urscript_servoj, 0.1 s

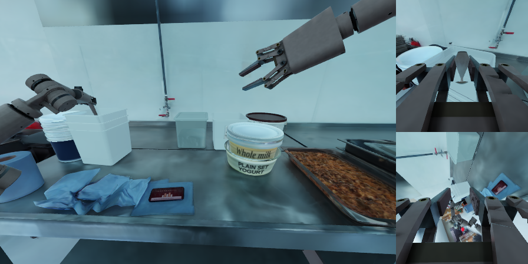R joints 71 54 -20 -68 132 61 113, 461 -137 465, 63 64 -44, -44 -18 -88, 37. L joints -13 47 -29 -68 -32 78 -50, 757 567 367, 90 31 -29, 33 -95 -1, 21. Torso joints 0. Base. Head 0 19. Camera 44 1 452, 94 1 -33, 0 -100 -1
servoj([1.2476, 0.9494, -0.3550, -1.1918, 2.3016, 1.0692, 1.9776]) # right
rq_move(139) # right
servoj([-0.2308, 0.8171, -0.5057, -1.1903, -0.5595, 1.3657, -0.8685]) # left
rq_move(188) # left
set_torso([0.000])
set_base([0.000, 0.000, 0.0000])
set_head([-0.0001, 0.3307])

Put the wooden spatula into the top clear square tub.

rq_move(135) # right
servoj([-0.2239, 0.8132, -0.5070, -1.1936, -0.5641, 1.3654, -0.8740]) # left
rq_move(255) # left
set_base([0.000, 0.000, -0.0005])
